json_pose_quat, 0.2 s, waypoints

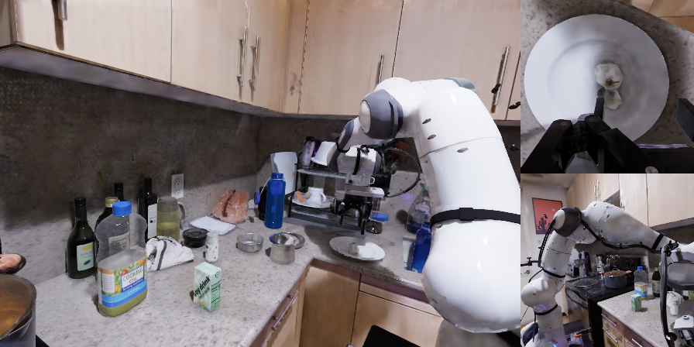R 355 -549 129, 1 -2 -100, 87 49 0, 71. Camera 96 488 470, 57 -81 -16, -81 -58 7
{"arm": {"position": [0.355, -0.549, 0.129], "rotation": [0.010, 0.507, 0.862, -0.003], "gripper": 0.071}}

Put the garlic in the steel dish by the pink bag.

{"arm": {"position": [0.341, -0.564, 0.128], "rotation": [-0.002, 0.515, 0.857, -0.002]}}
